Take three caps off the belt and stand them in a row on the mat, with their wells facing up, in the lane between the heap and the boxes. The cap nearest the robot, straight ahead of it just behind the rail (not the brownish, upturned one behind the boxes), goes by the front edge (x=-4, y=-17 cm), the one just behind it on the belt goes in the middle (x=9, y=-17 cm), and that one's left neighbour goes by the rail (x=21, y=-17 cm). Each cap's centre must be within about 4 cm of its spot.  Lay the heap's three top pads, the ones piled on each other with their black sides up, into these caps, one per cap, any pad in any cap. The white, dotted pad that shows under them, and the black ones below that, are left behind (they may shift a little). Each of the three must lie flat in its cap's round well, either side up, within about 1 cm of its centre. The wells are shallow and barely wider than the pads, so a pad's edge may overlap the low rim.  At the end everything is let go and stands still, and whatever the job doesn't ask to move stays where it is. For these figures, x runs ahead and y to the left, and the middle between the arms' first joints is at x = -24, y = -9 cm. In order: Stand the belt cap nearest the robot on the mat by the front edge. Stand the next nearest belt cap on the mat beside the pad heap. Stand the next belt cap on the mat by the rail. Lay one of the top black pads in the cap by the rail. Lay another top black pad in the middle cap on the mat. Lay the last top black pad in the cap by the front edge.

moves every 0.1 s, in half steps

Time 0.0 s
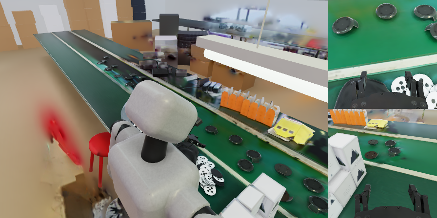C532 R612662300553529580583501445072e503669260 L556693469572557540547503412072e442686411

L508502496505506504460
L514504491510514507460
L524504488514522511464
L529506484521526513483
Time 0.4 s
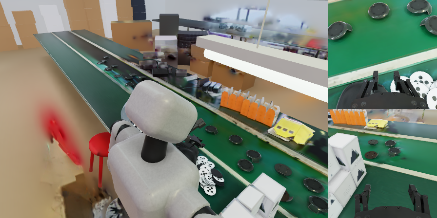C532 R612662300553529580583501445072e503669260 L560694466573558536536513408027e441684419

L532506484522530514493
L531508481521530515500e497462582
L531506485522528514500
L532506484522530514500
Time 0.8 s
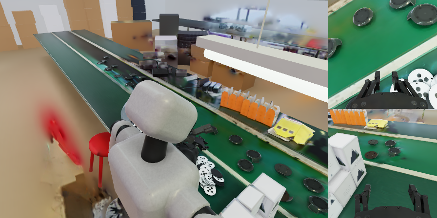C532 R612662300553529580583501445072e503669260 L566696462574561529513530406023e441677434

L532506484522530514500
L532504487522528514500
L532506484521528515500
L532506484522528514500
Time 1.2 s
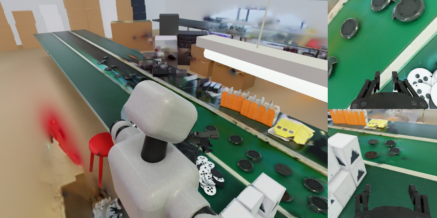C532 R612662300553529580583501445072e503669260 L572697459573564524490544411023e446669446

L533504485522530514500
L532506484521530515500
L531504488522528514500
L532504487521528513500
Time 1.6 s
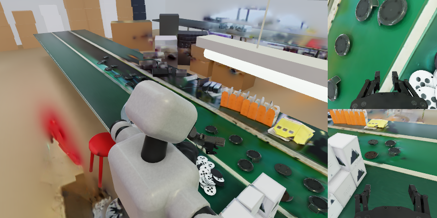C532 R612662300553529580583501445072e503669260 L578699455570569518466555423023e453661454

L533504485521528513500
L533504485522528514500
L536506482522528514500
L537506483522530514500
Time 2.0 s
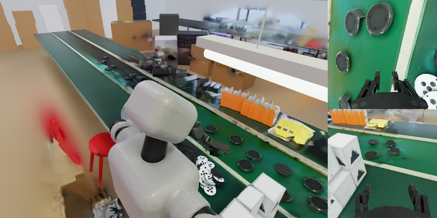C532 R612662300553529580583501445072e503669260 L585701452566573515446561442023e463655459

L537506480519530514500
L539506481521528513500
L545508479522528514500
L546512474519528514500
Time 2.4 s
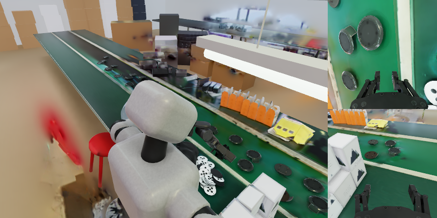C532 R612662300553529580583501445072e503669260 L593703447561578513429561464023e474650460

L532504484512516507500
L526504489508508503500
L527510487506508505500
L527508483506510505500
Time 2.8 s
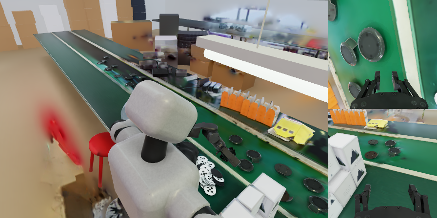C532 R612662300553529580583501445072e503669260 L599705444559580513425560474023e482649458

L522506487505508504500
L519504491505506504500
L515504493503504502500
L515504493503504502500
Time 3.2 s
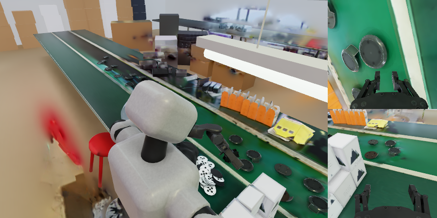C532 R612662300553529580583501445072e503669260 L602706442558581513422559479023e487648457

L513504492
L513502492503504502500
L512504494
L507502498
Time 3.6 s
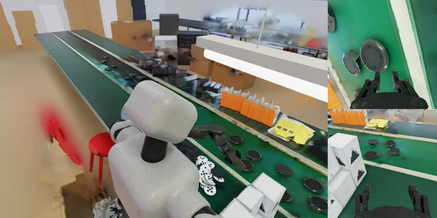C532 R612662300553529580583501445072e503669260 L604707441557581513421559481023e490648455

hold
hold
hold
L504504498
L507508498
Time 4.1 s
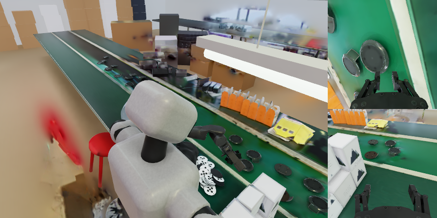C532 R612662300553529580583501445072e503669260 L605707441557581513421559481023e490648455

L505506496
L505510496
L507514498
L505514496
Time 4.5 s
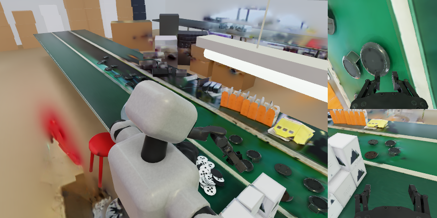C532 R612662300553529580583501445072e503669260 L606709440557581513421559481023e492648454

L505514496
L508516496
L505516496
L505514496
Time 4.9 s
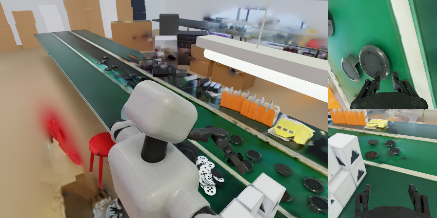C532 R612662300553529580583501445072e503669260 L608711440557581513421559481023e493649453

L507514498
L506512499
L503512500
L506512499
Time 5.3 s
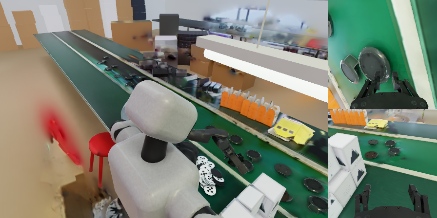C532 R612662300553529580583501445072e503669260 L609712440557581513421559481023e494650452

L506514499
L503512500
L501510498
L500508497
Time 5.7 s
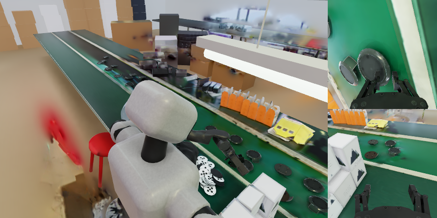C532 R612662300553529580583501445072e503669260 L610714440557581513421559481023e495650451

L500508497
L498510499
L498508499
L498506499
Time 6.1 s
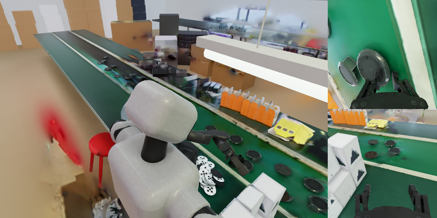C532 R612662300553529580583501445072e503669260 L610715440557581513421559481023e495651451

L497506498
L497504498
L497504498
L498506496
L498504496
L500500500
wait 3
L500502500500500500494
L503504500500500500494
L503504500500500500489
L502502501500500500491
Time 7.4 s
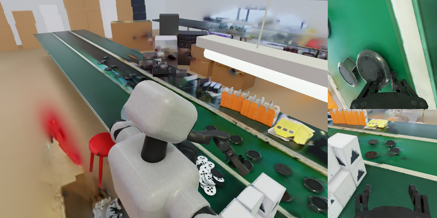C532 R612662300553529580583501445072e503669260 L610715440557581513421559481017e495651451

L500502500500500500491
L500502500500500500494
L500500500500500500504
L500498500
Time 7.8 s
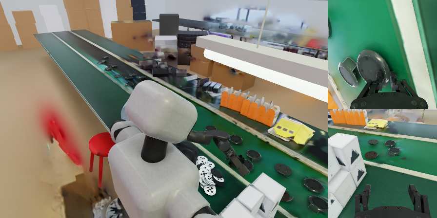C532 R612662300553529580583501445072e503669260 L611715440557581513421559481016e495650451

L500492500
L500484500
L496454495
L495428494
L504442498501500496504
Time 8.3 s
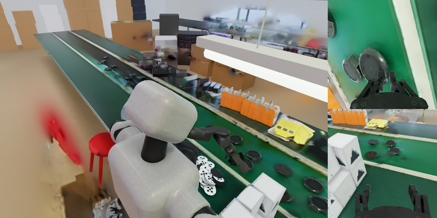C532 R612662300553529580583501445072e503669260 L609708439556582513421558481013e495648452

L507470500
L503490502
L504492501
L503492502
L503492502
L503492502
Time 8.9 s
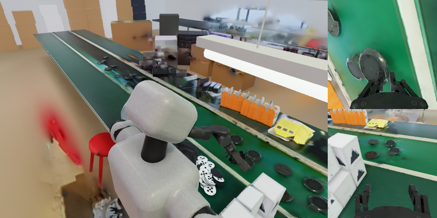C532 R612662300553529580583501445072e503669260 L609706439557581513421559481012e495647453

L503492500
L503496500
hold
hold
hold
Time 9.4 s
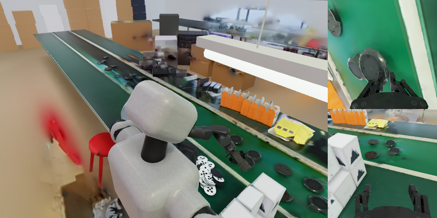C532 R612662300553529580583501445072e503669260 L610706439557581513421559481012e494647453

L483486485500506500490
L467472471500510500490
L456472458500518500490
L452480450500524497490
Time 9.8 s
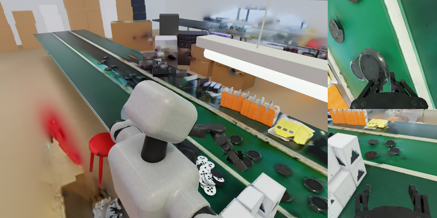C532 R612662300553529580583501445072e503669260 L603700433559580507421560489012e489646457

L450488450498526499490
L446498448498528499490
L444500449500530500490
L454504458499524502490
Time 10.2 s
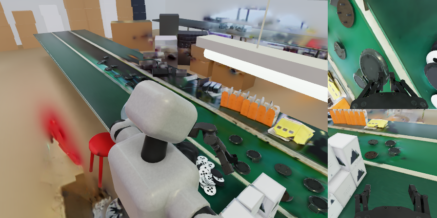C532 R612662300553529580583501445072e503669260 L594698423561579495421561505012e481645461

L454506458497524500490
L447506451498530499490
L455506460500524500490
L455506460500524500490
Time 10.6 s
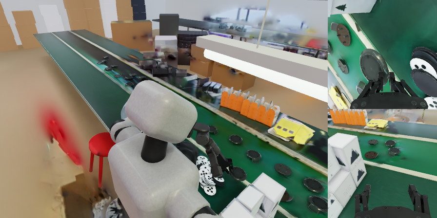C532 R612662300553529580583501445072e503669260 L585698415560579484424562519012e474644463

L450506450498530499490
L455506460497524500490
L455506460499524502490
L448504452498530499490
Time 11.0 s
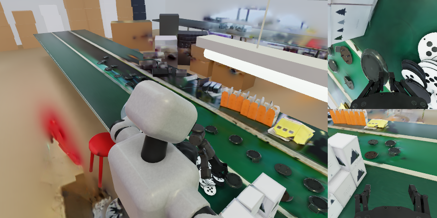C532 R612662300553529580583501445072e503669260 L576698406556578472430563533011e469643464

L455506460498524499490
L456506462500522500490
L448504452498528499490
L455504460497524500490
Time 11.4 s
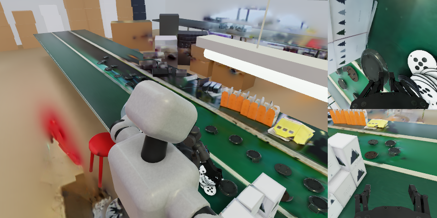C532 R612662300553529580583501445072e503669260 L567699398551577461438564545011e465643465

L455506460499524502490
L448504452500530500490
L455504460498524499490
L457504461498522499490
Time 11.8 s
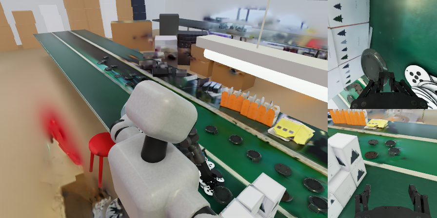C532 R612662300553529580583501445072e503669260 L559699390544576453448565555011e463642465

L447506451500528500490
L454506458499524502490
L457516461497524500490
L452524457498526499490
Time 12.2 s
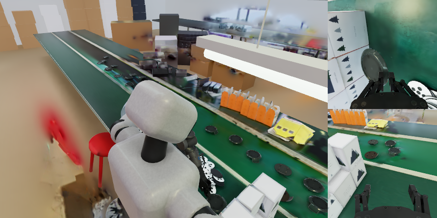C532 R612662300553529580583501445072e503669260 L550701382535576445460565564011e462643465

L449526455499524502490
L465530467499516502490
L478536479497508500490
L483536485499504502490
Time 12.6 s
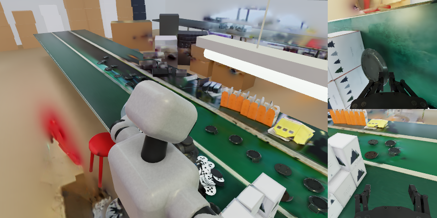C532 R612662300553529580583501445072e503669260 L544706377530575442466566567010e462646464

L484530488
L488522489499504502490
L492520491
L490518493
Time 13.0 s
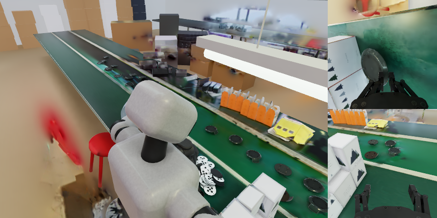C532 R612662300553529580583501445072e503669260 L543710375529575441468566568009e462647463

L490518493
L490518493499502502492
L492518494
L492512494
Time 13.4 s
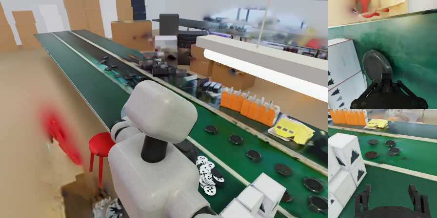C532 R612662300553529580583501445072e503669260 L542713374529575441468566568000e461648462

L500500500500500500500
L500500500
hold
hold
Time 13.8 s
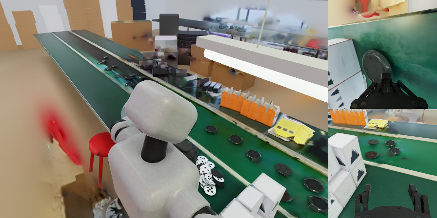C532 R612662300553529580583501445072e503669260 L542713375529575441468566568000e461648462

hold
L496486502499500502527
L492470507499500502527
L508454516501494498520
L519448521503488500500
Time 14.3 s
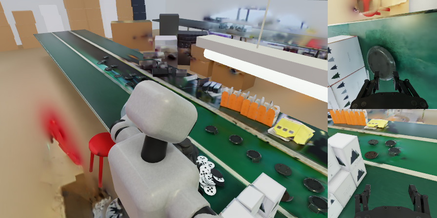C532 R612662300553529580583501445072e503669260 L542707376530575442465566567026e460646463

L535456533502482501500
L548470546500478500500
L552478554503476500500
L553488556502474501500
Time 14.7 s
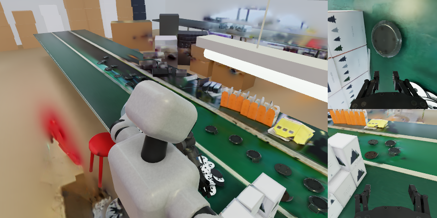C532 R612662300553529580583501445072e503669260 L551701385539576447455565561026e460644464

L554494555502474501500
L553502556502474501500
L533500532500486500500
L532500534502486501500
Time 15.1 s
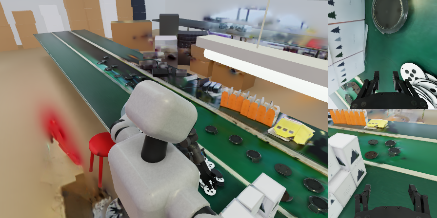C532 R612662300553529580583501445072e503669260 L560701394545576454445564554026e461644464

L545500543500478503500
L554500555500474503500
L532500534500486500500
L533500532500486500500
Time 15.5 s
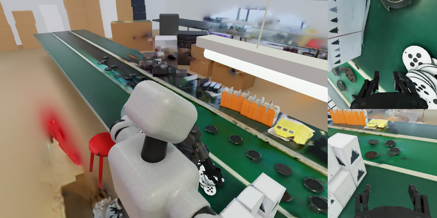C532 R612662300553529580583501445072e503669260 L568701403551577461438564545026e463644464

L545502543502478501500
L552502554502474501500
L533500532500486500500
L534500535499486502500
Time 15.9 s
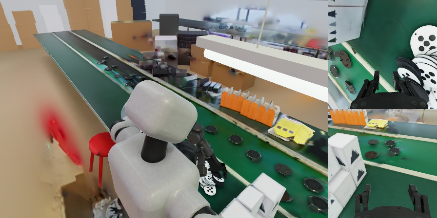C532 R612662300553529580583501445072e503669260 L577701411555577469432563536026e467646463

L546502546500478503500
L554500555502474501500
L535498530500486500500
L533500532500486500500
